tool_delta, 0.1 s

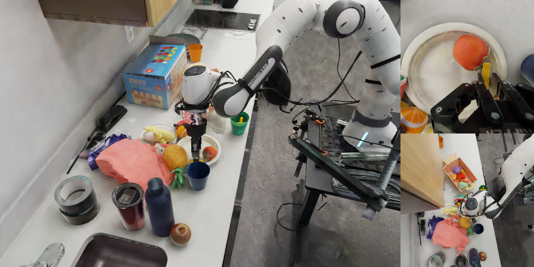R -21 823 746, 0 99 -16, -5 -16 -99, 22. Camera 850, -1 68 73, 100 1 0

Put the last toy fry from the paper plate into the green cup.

R500499506500500500499
